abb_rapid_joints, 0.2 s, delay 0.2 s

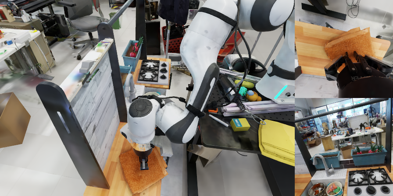R joints 24 68 12 -83 -21 147 32, 546 383 136, -2 -1 -100, -25 97 0, 31. Camera 477 712 826, 13 -72 -68, -98 -18 1
MoveAbsJ [23.8,67.8,11.8,-82.9,-20.9,147.4,31.6], vmax, fine, tool0;
g_MoveTo 31.0;

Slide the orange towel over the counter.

MoveAbsJ [17.1,64.2,10.4,-91.8,-22.8,153.9,26.0], vmax, fine, tool0;
g_MoveTo 31.3;
